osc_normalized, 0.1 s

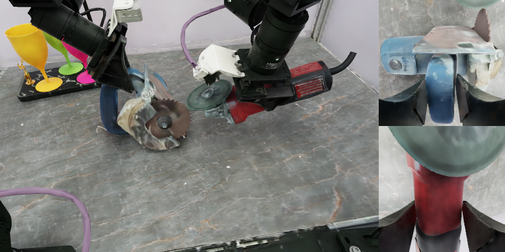R 281 -140 124, 29 14 -95, 95 8 30, 62. L 335 135 145, 7 -75 -66, -100 -9 -1, 38. Camera -144 24 441, 73 -2 -68, -6 -100 -4

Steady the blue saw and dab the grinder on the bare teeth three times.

[-0.008, -0.026, 0.014, 0.009, -0.004, -0.010, 0.52, 0.000, 0.002, 0.000, 0.000, 0.000, 0.000, 1.00]
